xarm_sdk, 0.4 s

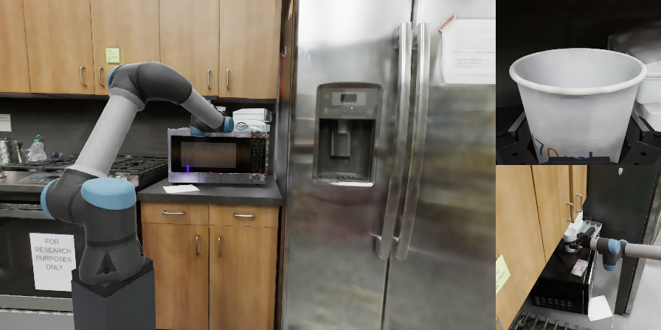R 834 236 389, 96 21 -17, 21 -98 0, 79. Camera -367 -577 300, 88 45 -13, 46 -89 3
arm.set_servo_cartesian([833.8, 236.1, 389.1, -179.7, -80.0, 11.8])
arm.set_gripper_position(787)

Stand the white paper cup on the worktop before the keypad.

arm.set_servo_cartesian([833.6, 236.5, 428.3, -179.5, -79.9, 11.6])
arm.set_gripper_position(786)
